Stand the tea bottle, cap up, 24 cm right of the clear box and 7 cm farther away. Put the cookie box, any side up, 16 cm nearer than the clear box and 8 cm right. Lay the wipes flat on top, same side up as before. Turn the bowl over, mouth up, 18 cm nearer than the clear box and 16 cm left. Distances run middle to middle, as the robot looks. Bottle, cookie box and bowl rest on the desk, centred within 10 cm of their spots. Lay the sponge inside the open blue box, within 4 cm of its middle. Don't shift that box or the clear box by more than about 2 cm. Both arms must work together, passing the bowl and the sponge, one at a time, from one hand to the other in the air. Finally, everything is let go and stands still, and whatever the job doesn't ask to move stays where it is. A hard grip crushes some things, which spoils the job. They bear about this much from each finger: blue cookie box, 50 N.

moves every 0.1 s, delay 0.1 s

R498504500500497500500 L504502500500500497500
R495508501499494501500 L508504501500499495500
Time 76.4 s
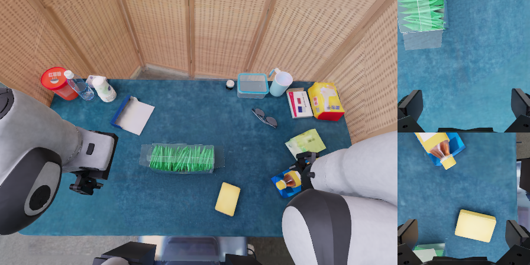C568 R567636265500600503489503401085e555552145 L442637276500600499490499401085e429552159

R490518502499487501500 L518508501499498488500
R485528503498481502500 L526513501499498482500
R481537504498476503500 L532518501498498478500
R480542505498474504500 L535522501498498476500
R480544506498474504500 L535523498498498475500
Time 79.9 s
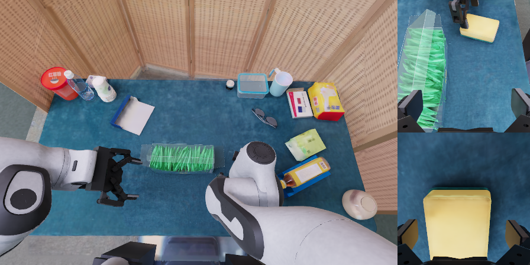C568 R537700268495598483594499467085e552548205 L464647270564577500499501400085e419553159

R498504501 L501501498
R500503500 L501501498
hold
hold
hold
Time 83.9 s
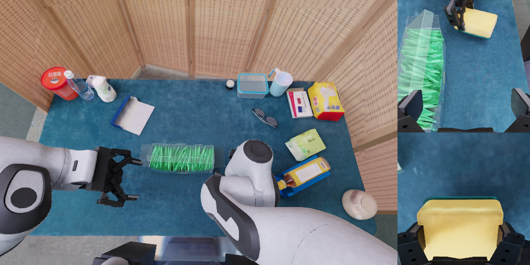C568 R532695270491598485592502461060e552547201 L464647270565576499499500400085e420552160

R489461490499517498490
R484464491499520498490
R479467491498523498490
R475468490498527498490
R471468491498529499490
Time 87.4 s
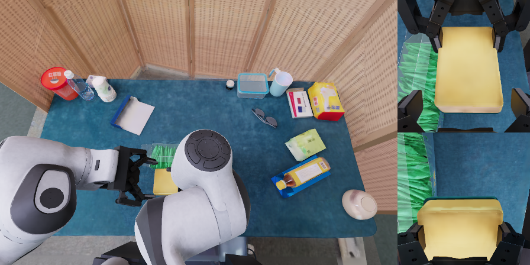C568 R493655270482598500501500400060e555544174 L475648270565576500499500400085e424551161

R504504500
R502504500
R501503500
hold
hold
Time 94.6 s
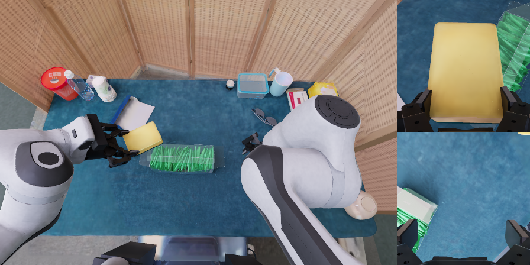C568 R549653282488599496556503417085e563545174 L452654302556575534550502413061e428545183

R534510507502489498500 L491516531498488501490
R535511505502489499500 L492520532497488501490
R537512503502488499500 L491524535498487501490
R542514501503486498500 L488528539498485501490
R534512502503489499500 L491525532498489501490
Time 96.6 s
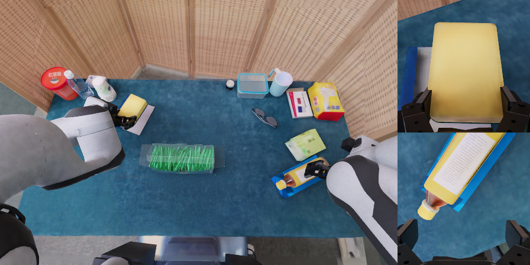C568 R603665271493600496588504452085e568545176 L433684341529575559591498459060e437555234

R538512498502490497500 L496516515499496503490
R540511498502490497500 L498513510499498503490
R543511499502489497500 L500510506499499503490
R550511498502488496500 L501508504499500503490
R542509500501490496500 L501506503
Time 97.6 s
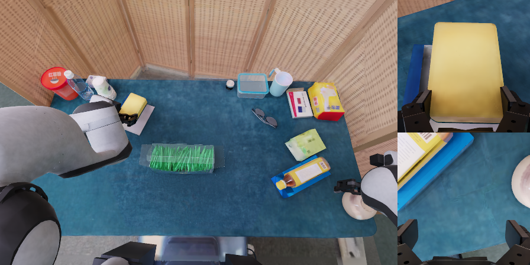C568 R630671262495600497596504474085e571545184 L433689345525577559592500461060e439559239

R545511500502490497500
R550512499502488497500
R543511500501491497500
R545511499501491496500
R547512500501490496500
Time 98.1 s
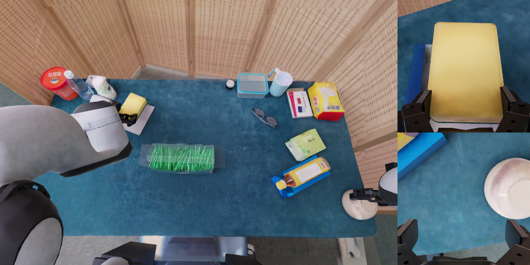C568 R643674258496600498599504484085e573547192 L432689345524577559592500462060e439559240

R552513498501488496500
R544511499501490496500
R542517500500491496500
R537521502500492496500
R535524503500492496500
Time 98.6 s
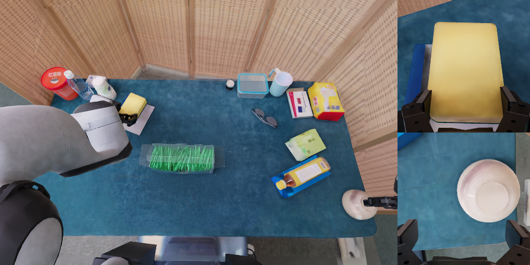C568 R655678255497600500600503494085e575549201 L432689345524577559592500462060e439559240

R532524503500493496500
R528522504500494497500
R522520506500495497500
R517518508500496497500
R513516510500497497500
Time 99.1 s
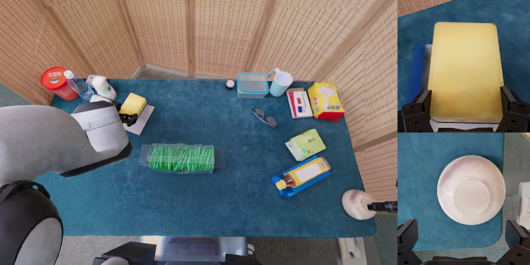C568 R662684253497600500600503499085e578552209 L432689345524577559592500462060e439559240

R511515510500498497500
R511515510501498497500
R511515509501498497500
R511514508501498497500
R510511508501498497500
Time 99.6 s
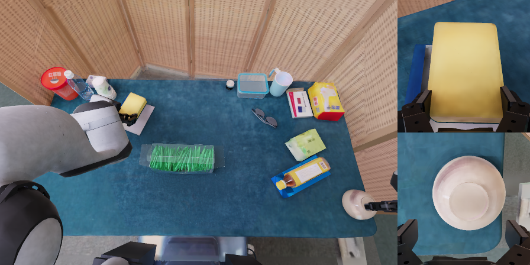C568 R662688253497600499600502499085e579554213 L432688345524577559592500462060e439559240

R510508508501498497500
R510505509501498497500
R509504509501498497500
R509504509501498497500
R508504507
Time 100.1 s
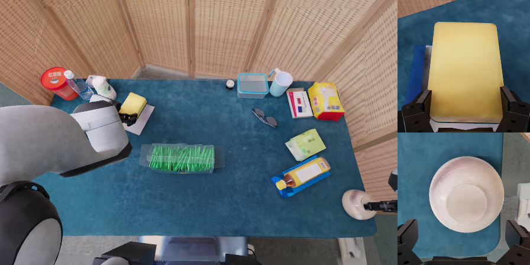C568 R663689254499600500600501500085e580555214 L432688345524577559592500462060e439559240

R505504504
R503503502
hold
hold
R500498500
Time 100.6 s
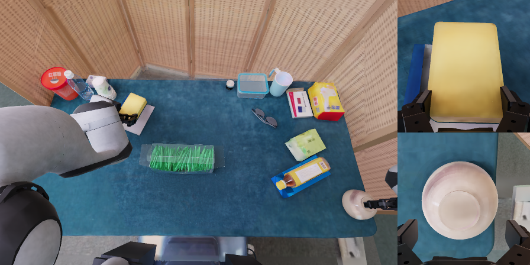C568 R665691256500600499600500501085e580556216 L432688345524577559592500462060e439559239

R499498500
R499498500
R498498500
R498498500
R498498500
R498498500
R498498500
R498506501 L500510499
R497514503 L499519497
R497521504 L498532496
R498528503 L497543497
R500524500 L496546500
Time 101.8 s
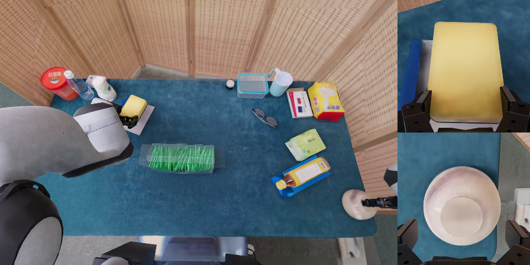C568 R664693257500600501600500501085e581557217 L433693343525576560593499462060e439560241

R502519498 L495545503
R503512498 L494539507
R504507499 L494534511
R504505499 L494524512
R503504500 L495517512
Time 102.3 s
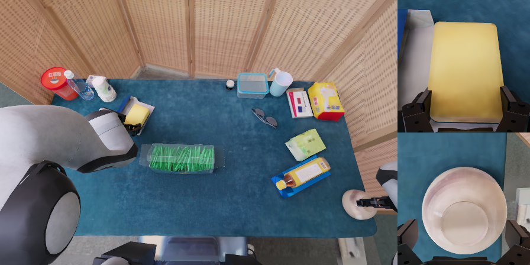C568 R663697257500600500600500501085e582559220 L433705341526577559592498462060e439565247

R503504500499500500460 L495511511501500502522
R502504500499500500460 L495508510501500502522
R502503500499500500460 L495508509501500502522
R501502500500500500460 L495508509501500502515
R501500501500500500460 L496508507501500502506
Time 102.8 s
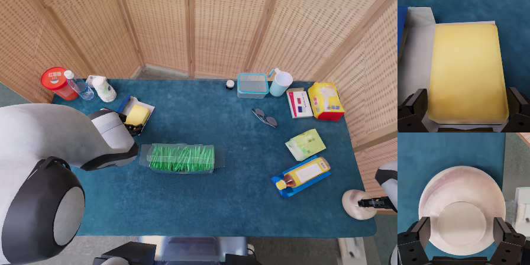C568 R664698257500600500600500501052e582559221 L432706342525576559592499462082e440567249

R500499501500500500460 L499507505
R498500499500500500460 L501505503
R498500499500500500460 L503502501
R498499499500500500460 L502499500
R498499499 L500497499
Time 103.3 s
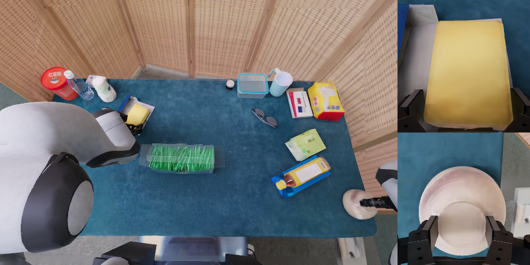C568 R664698257500600500600500501046e582560221 L432708344524577560592501462082e441569251

R498499499 L499497498
R498499499 L498497498
R498499499 L499497498
R498490499 L500486498
R498481499 L501475498
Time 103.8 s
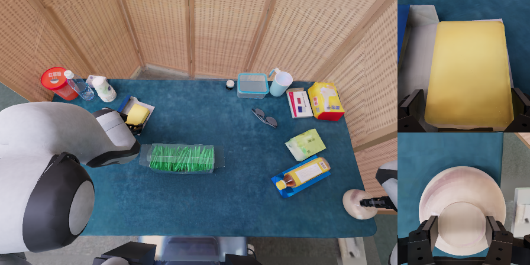C568 R664698257500600500600500501046e582559220 L432708344524576560592501462082e441568250

R496463499500500501490 L504454495500501498500
R494445499 L507436491500503497500
R474438501500502509490 L520431478501508494500
R454437504501503516490 L532432467503514490500
R443449504501503520490 L537445460504516489500
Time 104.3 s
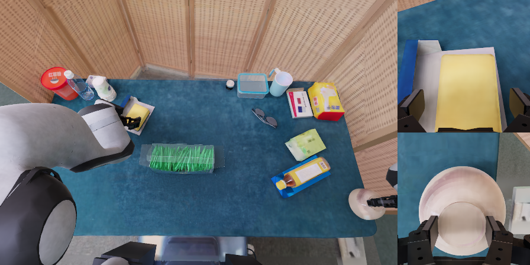C568 R661685258495600499600505503046e580555213 L435690345530573561590499456082e439560241

R442460502500502520490 L537458458504516488500
R444469500499502519490 L534467459503516488500
R459479498498502513490 L525478467501512492500
R459481500498502513490 L524479469501512492500
R455480501498502515490 L526478470502513492500
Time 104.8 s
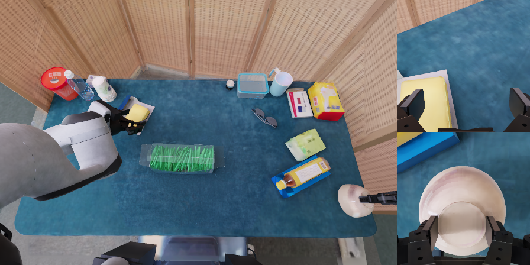C568 R645676259476597500597524503046e576550203 L446679336548566558581493441082e436552228

R447477503499503518490 L530475469503514490500
R458479503500503514490 L522479474502511492500
R458478504500503514490 L522479472502512493500
R455477503499503516490 L524478471503513493500
R448476503499503518490 L528477468503515492500
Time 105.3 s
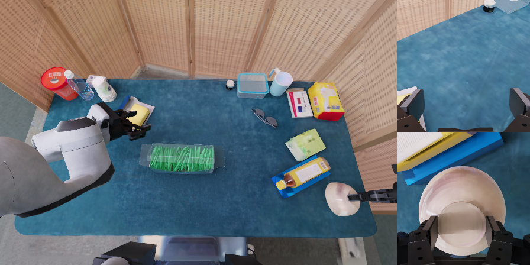C568 R630671260459591499591541503046e575549201 L456672330562557553571488430082e434549222

R459479502499502514490 L521482473502512494500
R458479503499502514490 L521482472503512494500
R454478502499502516490 L523482470504513493500
R447476502499503518490 L527481467504515492500
R459480501498502514490 L519486472503512494500
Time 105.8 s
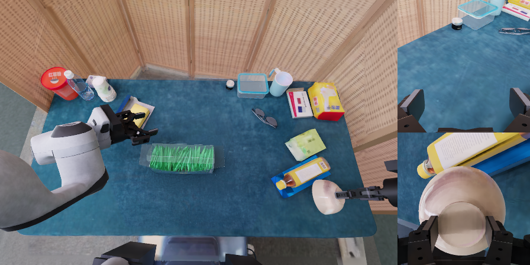C568 R616667262443582500582557503046e574548200 L465665323575548546559485420082e433548217

R457480501498502514490 L519487472503513494500
R453480501498502516490 L521486471504514494500
R446478501498502518490 L525485468504516493500
R443478501498502519490 L527486466504516492500
R442478501498502520490 L528486465505517492500
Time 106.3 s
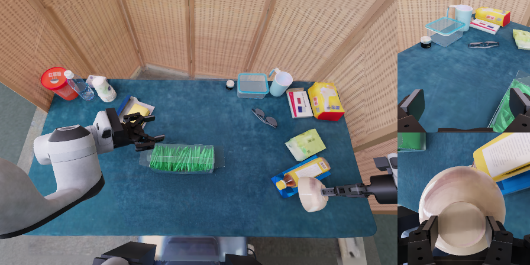C568 R601663264429570499570571503046e574548200 L474660316585538536544485412082e432547216

R442478501498502520490 L528487465505517492500
R443479501498501520490 L528489465505517492500
R443480500498501520490 L528491465504517492500
R444481500498501520490 L528493466504517492500
R444482500498500520490 L530496466504517492500
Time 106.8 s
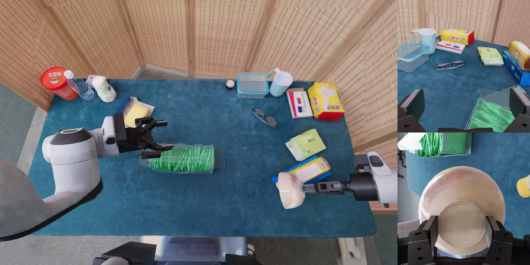C568 R582659266415553500552585502046e573548201 L485654307594525522526487404082e433547216

R445483500498500521490 L530499467504518492500
R446484500498500521490 L530501467504518493500
R446486501499499521490 L531502468504518493500
R447487501499499521490 L531502470504518493500
R448488501500499521490 L532502471504519493500
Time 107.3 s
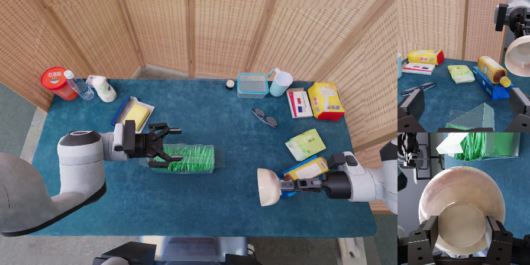C568 R563655268405532501532595500046e572549204 L496651297599512506507492401082e434549220

R451488500500499520490 L530502474504518493500
R457488500500498518490 L526503477503517494500
R463488499500498516490 L522504480503515495500
R470488499500499514490 L517504482502513496500
R475488499500499512490 L514504484502511497500
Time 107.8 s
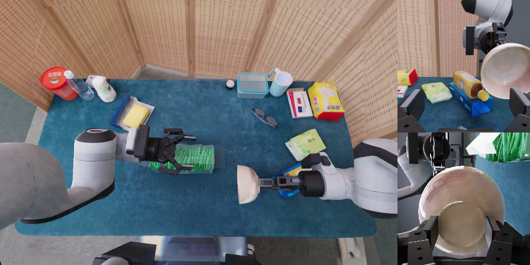C568 R548653269401514500514599500046e571551209 L505650291600504492492498400082e436551225

R482489498500499510490 L510504486501509498500
R484489498500499509490 L508504487501509498500
R486489498500499508490 L507504488500508499500
R486489498500499508490 L507504488500508499500
R485489498500499508490 L507504488500508499500
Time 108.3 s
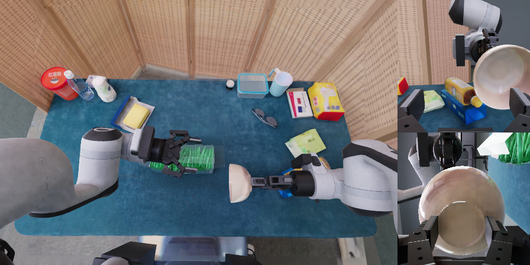C568 R543653269400508501508600500046e571552212 L508650289599501487487500401082e437552227

R485489498501498508490 L508504488500508499500
R486489498501498508490 L507504488500508499500
R489489498500498507490 L505505489500507500500
R492490498500499506490 L503505490500506500500
R495490497500499505490 L502505491500506500500
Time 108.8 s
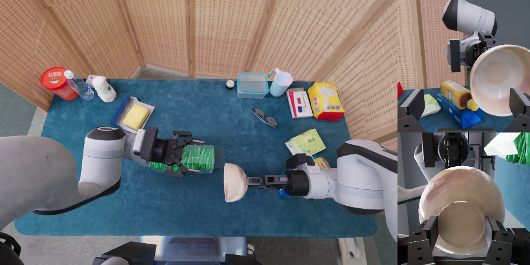C568 R540652270400504500504600500046e570552213 L509649287599499485485501401082e438552228

R496490497500499504490 L502505491500506500500
R496490497500499504490 L502505492499505501500
R496490497501499504490 L501504494499504501500
R496491497501499504490 L501502497
R497494498 L500501499
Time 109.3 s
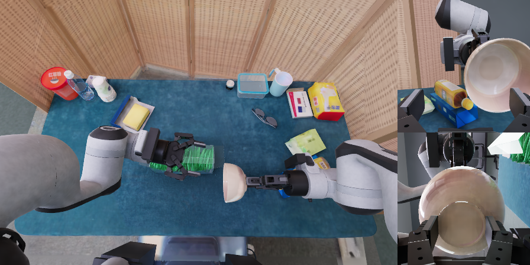C568 R539651269400501500501600500046e570552214 L510651285598500480480501402082e438553229

R499497499 L499499500
L498499501
L498499501
L498499501
hold
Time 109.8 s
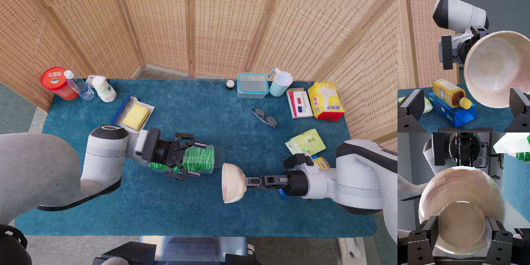C568 R539650269400500499500600501046e570552214 L510651285598500480480501402082e438553230

hold
hold
hold
L511499497500500500460
L521498495500500500460
L535498493500500500464
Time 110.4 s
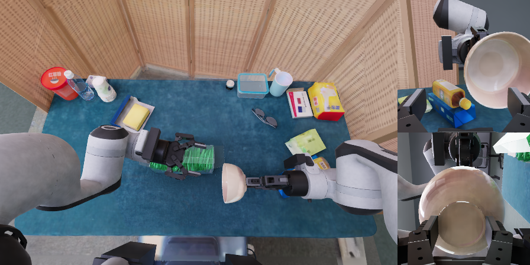C568 R539650269400500499500600501046e570552214 L511650284598500479479501402069e439553230

L545498494500499501474
L538500496500498502483
L535502497501497502493
L530502499501497502500
L521503502501496502500
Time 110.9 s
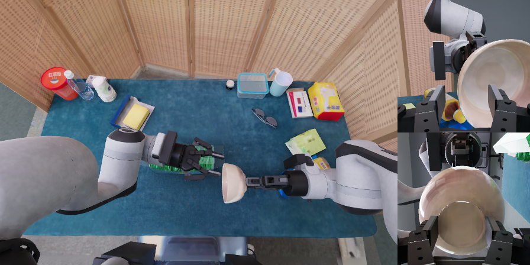C568 R539650269400500499500600501046e570552214 L524649281597498477477501403043e442553229

L513503503501496503500
L507504505501496503500
L504503506501496503500
L504503505501496502460
L504502505501497502460
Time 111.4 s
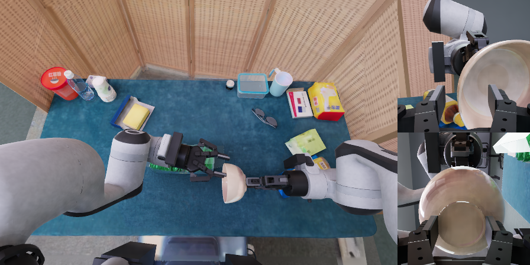C568 R539650269400500499500600501046e570552214 L526649281597498478478501403039e443553229

L504502503501498502461
L503501501501498502470
L501499500500499501480
L499498500500499500490
L498498500
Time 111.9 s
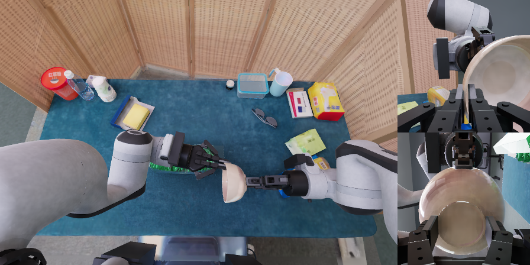C568 R539650269400499500499600501046e570552214 L528650282598500479479501402004e443553228

L498499500
L498499499
L498499499
L498499500
hold
hold
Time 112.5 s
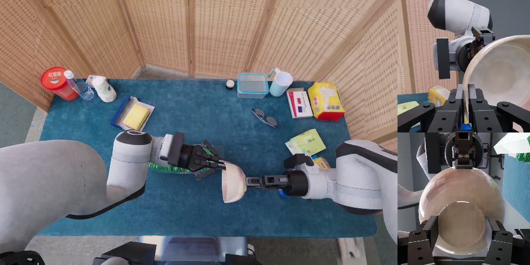C568 R539650269400499500499600501046e570552214 L527650282598500480480501402004e443553228

R501501499499500499523
R501501499499500499523
R501501499499500499523
R501501499499500499516
R501501499499500499506 L501499498
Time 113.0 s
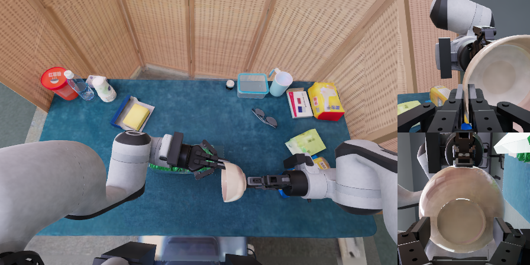C568 R539650269400499500499600501068e570552214 L527650282598500481481501402004e443553228

L501499498
L501499498
L501499498
L501499498
L501499498
L501499498
L501499498
